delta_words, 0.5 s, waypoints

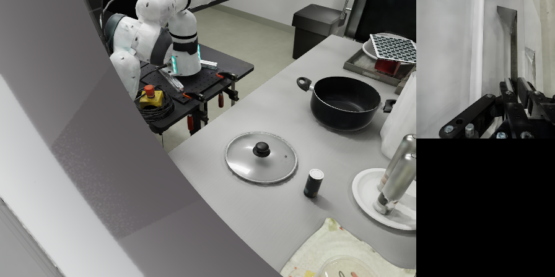R -471 1050 878, -66 75 -1, 56 51 65, 10. Camera 783, 0 67 75, 100 0 0

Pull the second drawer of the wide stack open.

R right 29 up 2 away 35 tipaway 4 ccw 2 tipright 10 close 10
